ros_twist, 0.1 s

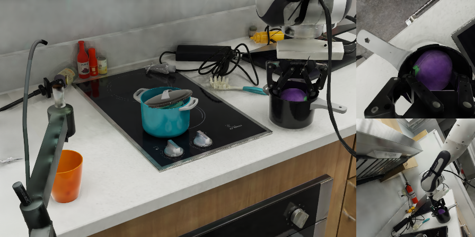R 719 -96 48, 0 1 -100, 31 95 1, 63. Camera -276 404 599, 85 -19 -48, -22 -98 0

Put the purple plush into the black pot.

twist: {linear: {x: 0.000, y: 0.000, z: 0.000}, angular: {x: 0.00, y: 0.00, z: 0.00}}
gripper: {position: 0.028}
